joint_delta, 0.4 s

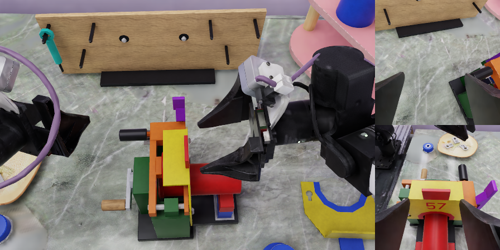R joints 22 79 50 7 -70 -22, 251 -33 236, -6 99 -13, 100 7 2, 71. L joints -7 55 33 5 19 -10, 322 205 205, 86 -43 -27, -37 -89 26, 87. Camera 5 -10 706, 51 1 -86, 1 -100 -1

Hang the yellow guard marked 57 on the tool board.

R502505484515518511499
